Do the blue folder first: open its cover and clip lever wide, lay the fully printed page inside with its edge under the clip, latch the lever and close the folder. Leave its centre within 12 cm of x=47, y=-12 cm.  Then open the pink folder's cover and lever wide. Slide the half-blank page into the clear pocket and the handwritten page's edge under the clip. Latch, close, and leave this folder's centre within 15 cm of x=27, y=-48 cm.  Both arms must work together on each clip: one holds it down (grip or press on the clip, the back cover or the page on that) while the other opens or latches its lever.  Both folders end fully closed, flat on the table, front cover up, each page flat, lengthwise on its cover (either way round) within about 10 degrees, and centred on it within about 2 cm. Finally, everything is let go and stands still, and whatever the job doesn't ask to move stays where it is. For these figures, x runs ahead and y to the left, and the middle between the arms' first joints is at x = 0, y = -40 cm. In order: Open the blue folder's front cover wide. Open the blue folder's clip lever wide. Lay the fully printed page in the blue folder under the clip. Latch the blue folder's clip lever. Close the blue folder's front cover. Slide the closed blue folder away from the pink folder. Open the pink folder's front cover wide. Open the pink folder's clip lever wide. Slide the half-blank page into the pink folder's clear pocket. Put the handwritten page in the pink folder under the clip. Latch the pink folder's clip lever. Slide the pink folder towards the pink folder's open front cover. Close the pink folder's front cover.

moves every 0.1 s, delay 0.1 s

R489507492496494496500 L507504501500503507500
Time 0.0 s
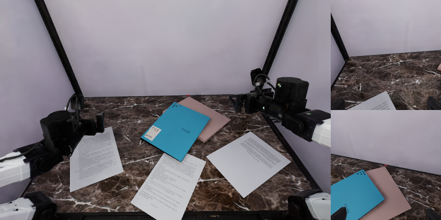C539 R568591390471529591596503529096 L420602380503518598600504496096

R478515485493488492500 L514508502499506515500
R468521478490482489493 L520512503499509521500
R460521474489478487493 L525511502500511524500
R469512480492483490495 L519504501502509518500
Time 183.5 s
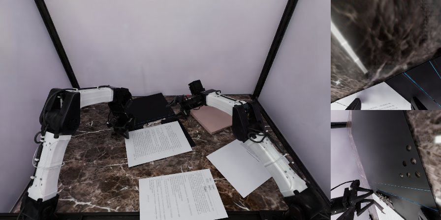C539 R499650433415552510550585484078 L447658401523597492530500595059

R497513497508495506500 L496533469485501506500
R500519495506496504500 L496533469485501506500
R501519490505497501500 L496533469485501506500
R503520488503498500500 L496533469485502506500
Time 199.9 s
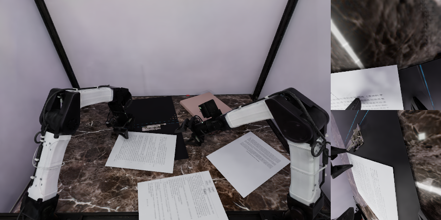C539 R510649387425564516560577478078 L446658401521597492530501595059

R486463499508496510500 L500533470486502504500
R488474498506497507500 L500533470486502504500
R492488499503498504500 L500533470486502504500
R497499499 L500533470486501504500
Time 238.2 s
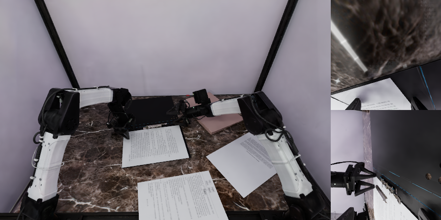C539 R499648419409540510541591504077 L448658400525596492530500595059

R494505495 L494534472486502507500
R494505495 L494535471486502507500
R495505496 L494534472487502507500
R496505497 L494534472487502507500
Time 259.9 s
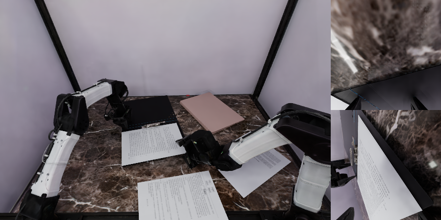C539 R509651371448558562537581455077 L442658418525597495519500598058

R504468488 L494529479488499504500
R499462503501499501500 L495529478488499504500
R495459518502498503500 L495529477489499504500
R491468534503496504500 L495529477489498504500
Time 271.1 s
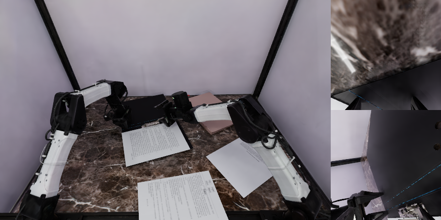C539 R483644425431548554537588469078 L442658417526597497518498598058

L495529476487500505500
L496529476487500505500
R502501501 L496529476487500505500
R503502501 L496529476487500505500
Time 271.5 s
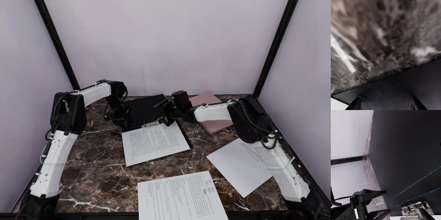C539 R482643425430547554536588470078 L442658417526597497518498598058

R503502501 L496529476487500504500
R503502501 L496529476487500504500
R503503501 L496529476487500505500
R503502501 L495529476487500505500
R503502501 L495529476487500505500
R502503501 L496529476487500505500
R502502501 L496529476487500505500
R502502501 L496529476487500505500
R502508503 L496529476487500505500
R502513504 L496529476487500504500
R500517508 L496529476487500504500
R500520512 L495529476487500505500
R499515515 L495529476487500505500
R499509517 L495529476487500505500
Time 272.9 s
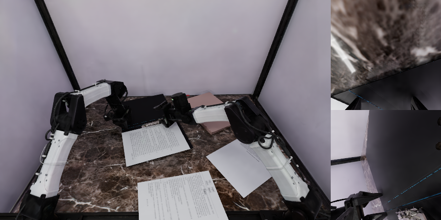C539 R481648426430547553536588470078 L442658417526597497517498598058

R502502514 L496529476487500505500
R503500510 L496529476487500504500
R505501505 L496529476487500504500
R505498504 L496529476487500504500
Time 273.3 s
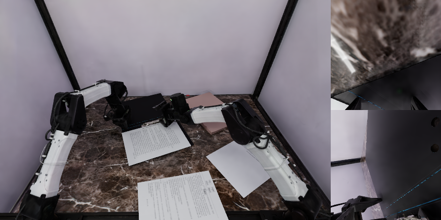C539 R480649429430546554536589471078 L441658417525597497517498598058

R505495505 L496529476487500504500
R505493504 L496529476487500504500
R504490504 L496529476487500504500
R504488504 L496529476487500504500
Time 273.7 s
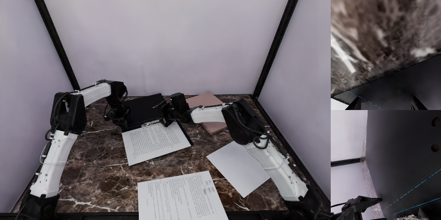C539 R480649429430547554536588470078 L441658417525597497517498598058

R504486504 L496529476487500504500
R504486504 L496529476487500504500
R504487504 L496529476487500504500
R504487504 L496529476487500504500
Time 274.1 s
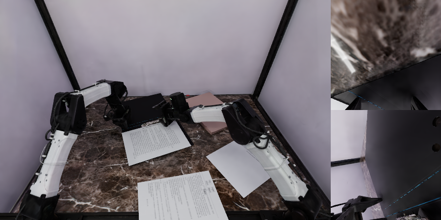C539 R480648429430547553536588470078 L441658417525597497517498598058

R504487504 L496529476487500504500
R504487504 L496529476487500504500
R504487504 L496529476487500504500
R504488504 L496529476487500504500
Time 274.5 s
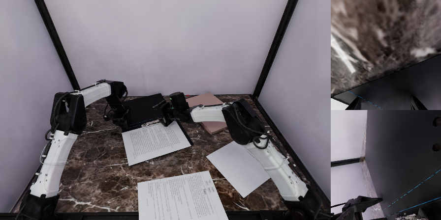C539 R480648429430548553537588469078 L441658417525597497517498598058

R504489503 L496529476487500504500
R503489502 L496529476487500504500
R502489502 L496529476487500504500
R502490502 L496529476487500504500
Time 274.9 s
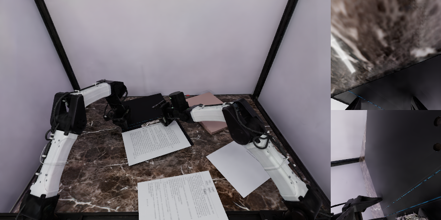C539 R480648429430549553537587469078 L441658417525597497517498598058

R502490502 L496529476487500504500
R502490502 L496529476487500504500
R502491502 L496529476487500504500
R502493503 L496529476487500504500
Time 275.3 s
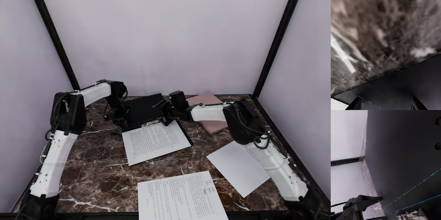C539 R480647429430549553538587469078 L441658417525597497517498598058

R501495503 L496529476487500504500
R501496503 L496529476487500504500
R501496503 L496529476487500504500
R501496503 L496529476487500504500
R501496503 L496529476487500504500
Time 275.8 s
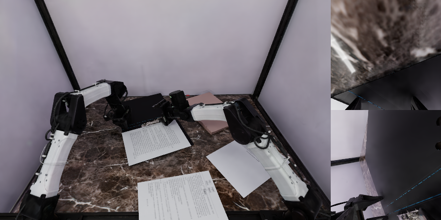C539 R480646429430549552538587469078 L441658417525597497517498598058

R500496502 L496529476487500504500
R500496502 L496529476487500504500
R500496502 L496529476487500504500
R500496502 L496529476487500504500
R500496502 L496529476487500504500
R500497503 L496529476487500504500
R500497505 L496529476487500504500
R499497506 L496529476487500504500
R499498507 L496529476487500504500
R499498509 L496529476487500504500
R498498510 L496529476487500504500
R498499512 L496529476487501504500
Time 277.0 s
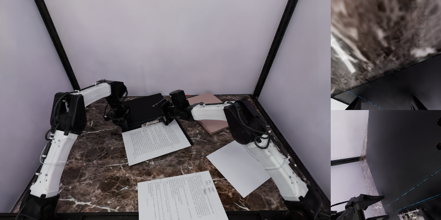C539 R480646429430549552538587469078 L441658417525597497517498599058

R498502512 L496529476487500504500
R498505511 L496529476487500504500
R497512506 L496529476487500505500
R497518503 L496529477488501505500
